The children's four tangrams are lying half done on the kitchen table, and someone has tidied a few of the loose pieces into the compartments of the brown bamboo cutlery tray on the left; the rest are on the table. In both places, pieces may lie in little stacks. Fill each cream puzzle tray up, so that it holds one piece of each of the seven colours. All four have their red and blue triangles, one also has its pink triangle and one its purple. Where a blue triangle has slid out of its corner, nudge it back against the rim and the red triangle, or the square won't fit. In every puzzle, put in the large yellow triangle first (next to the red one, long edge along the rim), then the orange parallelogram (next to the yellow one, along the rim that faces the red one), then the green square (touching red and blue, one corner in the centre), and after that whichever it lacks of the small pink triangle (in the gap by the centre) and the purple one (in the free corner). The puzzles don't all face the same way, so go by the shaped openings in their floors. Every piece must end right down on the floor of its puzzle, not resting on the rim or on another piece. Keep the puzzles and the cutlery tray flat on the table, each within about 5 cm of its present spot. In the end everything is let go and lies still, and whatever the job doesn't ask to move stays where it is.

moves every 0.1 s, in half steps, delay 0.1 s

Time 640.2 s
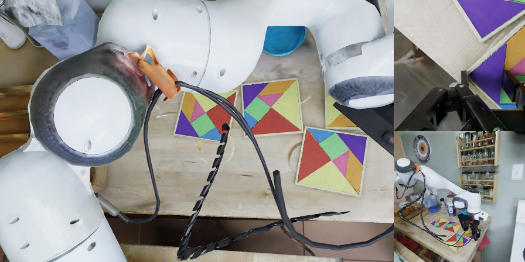C568 R548713318500600500434500576047e445594290

R503500495
hold
hold
hold
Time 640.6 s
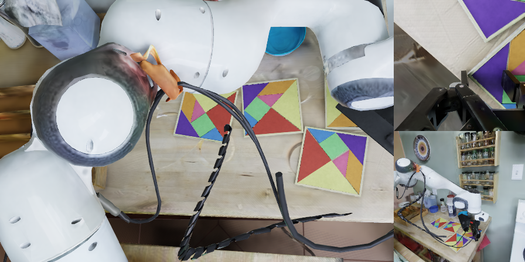C568 R549713317500600500434500575047e445594290

hold
hold
hold
hold
R498502499
hold
R498504499
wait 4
R501494498
R501486498
R500474500500500500540
R500462500500500500540
R498440499500500500538
R496424500500500500529
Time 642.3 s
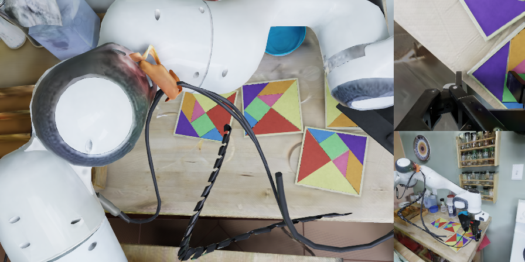C568 R550712317501600500434501576063e445594290

R489404499498500504520
R482392495499502506512
R479388493499504506500
R477390492499506506500
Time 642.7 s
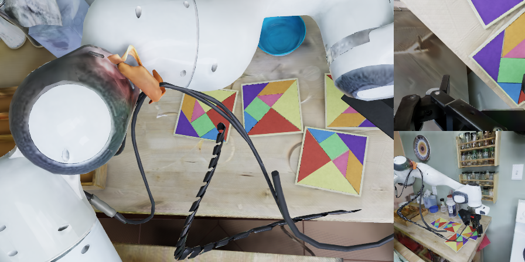C568 R552701318503600500433502574087e443590287

R474402493498506508500
R473412490498506508500
R475426491498506508500
R477434492498506508500
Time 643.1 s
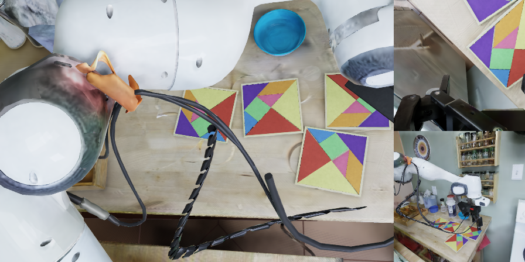C568 R551688318503600501433502574087e440585284

R479446493496506507500
R480452494497506505500
R482464495497506505500e499472477
R481470497497506505500
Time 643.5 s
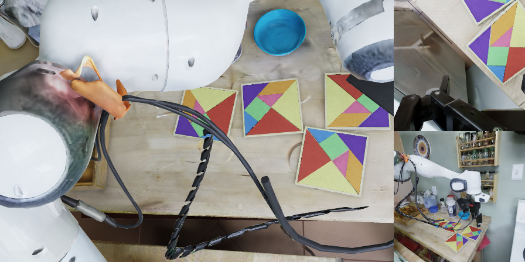C568 R551683317503600501433501574087e439583282

R481476497496506507500
R482478495497506505500
R484480496497506505500
R484480496497506505500
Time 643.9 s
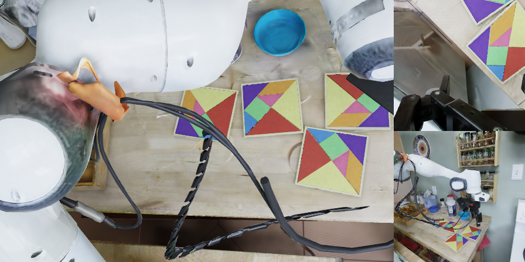C568 R551682317503600501433501574087e439582281

R485482499499504506500
R488484501
R493490501
R498496499
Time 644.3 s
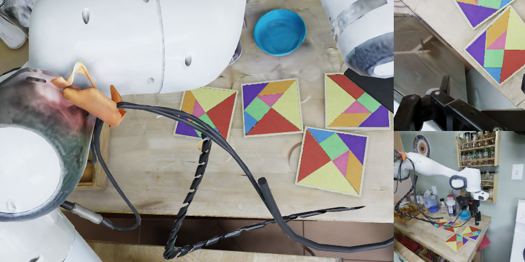C568 R549679317500600500434500576087e440580279

hold
R501504498
R503504499
R503504499
R503504499
R503504499
R503504499
R503504499
R503504499
R503504499
R503504499
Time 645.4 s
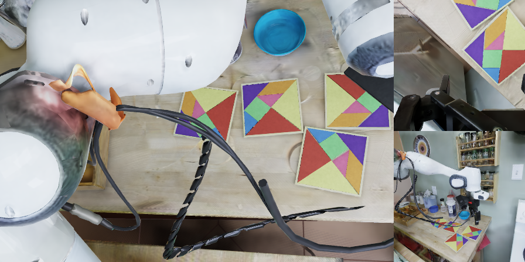C568 R548679317500600500435500576087e440579279

hold
hold
hold
hold
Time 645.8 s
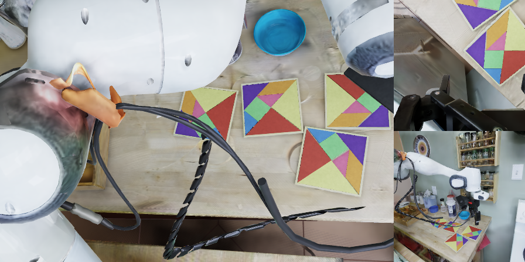C568 R549679316500600499435501576087e440580279

hold
hold
hold
hold
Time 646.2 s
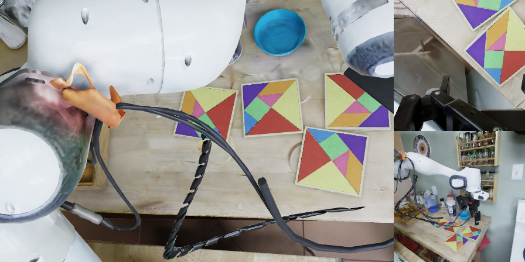C568 R549679316500600499435501576087e440580279

done
